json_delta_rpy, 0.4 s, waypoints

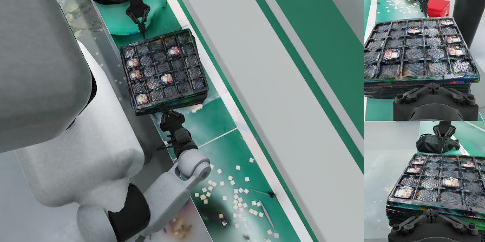R 201 58 110, 0 83 -55, 100 0 0, 0. L 258 340 111, -19 -70 -69, -97 26 0, 0. Camera 151 -199 1144, 8 16 -98, 89 -45 0

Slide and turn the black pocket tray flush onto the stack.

{"right": {"position": {"x": -8.9, "y": 2.2, "z": 5.7}, "rotation": {"roll": 0.5, "pitch": 0.0, "yaw": 0.9}}, "left": {"position": {"x": 5.0, "y": -12.5, "z": 2.7}, "rotation": {"roll": -1.0, "pitch": 0.1, "yaw": -0.3}}}
